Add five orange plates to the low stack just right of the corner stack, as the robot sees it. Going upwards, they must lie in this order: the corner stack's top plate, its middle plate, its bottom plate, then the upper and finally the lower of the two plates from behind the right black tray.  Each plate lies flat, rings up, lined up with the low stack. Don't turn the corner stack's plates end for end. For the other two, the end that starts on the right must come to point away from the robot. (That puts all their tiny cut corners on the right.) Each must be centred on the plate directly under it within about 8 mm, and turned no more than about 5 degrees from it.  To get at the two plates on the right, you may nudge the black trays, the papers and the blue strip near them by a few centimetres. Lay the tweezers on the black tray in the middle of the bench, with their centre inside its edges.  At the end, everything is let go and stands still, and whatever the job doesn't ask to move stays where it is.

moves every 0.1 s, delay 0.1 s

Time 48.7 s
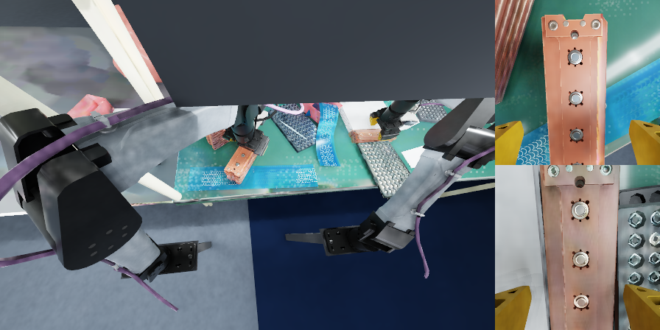C564 R652628357525597502507501400068 L505607321513596525588500453080

R501518495497500501500 L472483467511500494500
R501515495497500501500 L476485473514500493500
R501514494497500502500 L478487475514500493500
R501514493496500502500 L479488476514500493500
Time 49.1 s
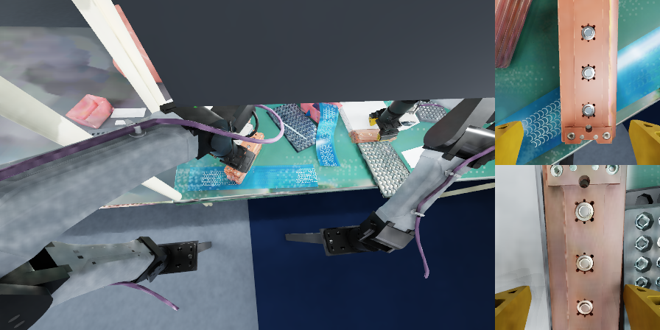C564 R652629357526597504507502400068 L493605306516594531589500454080

R501514493496500502500 L479487476515500493500
R500513493496500502500 L479488476515500493500
R500508495 L480488477514500493500
R500507495 L487489486511500494500
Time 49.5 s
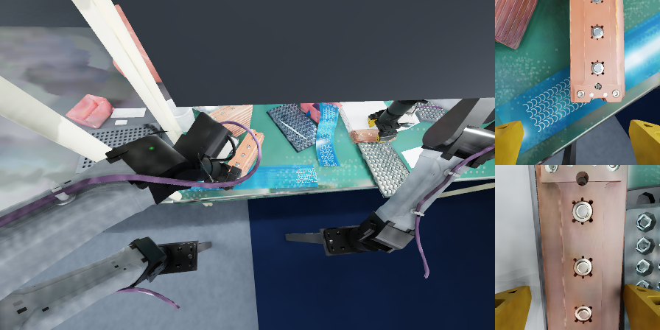C564 R652631357525597502507501400068 L486604297521589540589500454080

R500507495 L490490489509500495500
R500507496 L491493491508501496500
R500506496 L490495489508501497500
R500506496 L490494490507500497500
